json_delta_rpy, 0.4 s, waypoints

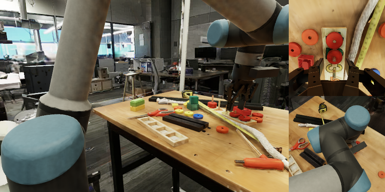R 605 -53 53, 6 16 -99, -94 35 0, 45. Camera -40 -308 244, 62 75 -23, 77 -64 -3

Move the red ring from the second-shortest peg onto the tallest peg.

{"arm": {"position": {"x": -0.4, "y": -0.2, "z": -18.1}, "rotation": {"roll": 0.0, "pitch": -0.1, "yaw": -0.1}}}
